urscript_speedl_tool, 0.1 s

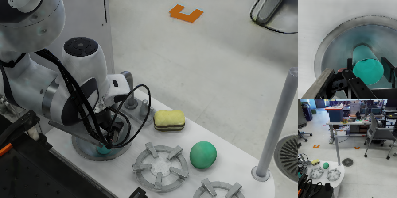R -125 878 640, 2 100 7, -90 -1 44, 49. Camera 878, 0 75 66, 100 0 0

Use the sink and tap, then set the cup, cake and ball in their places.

speedl(in_tool([-0.008, 0.001, -0.001, 0.00, 0.00, 0.00]), a=5)
rq_move(230)
